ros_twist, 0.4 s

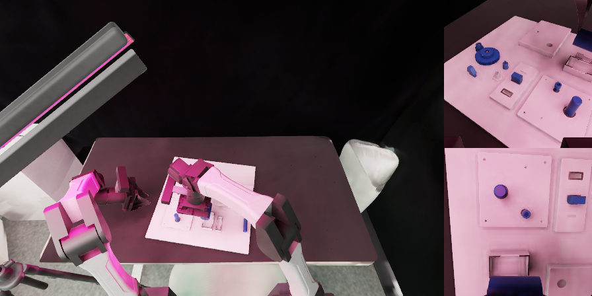R 285 51 110, 10 14 -98, 98 -17 8, 54. L 347 286 76, 33 -82 -48, -93 -37 0, 28. Camera -89 2 882, 65 -1 -76, -3 -100 -1

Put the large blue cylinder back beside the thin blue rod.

right_twist: {linear: {x: -0.018, y: -0.121, z: -0.008}, angular: {x: 0.03, y: -0.08, z: 0.00}}
right_gripper: {position: 0.014}
left_twist: {linear: {x: 0.000, y: 0.000, z: 0.000}, angular: {x: 0.00, y: 0.00, z: 0.00}}
left_gripper: {position: 0.029}
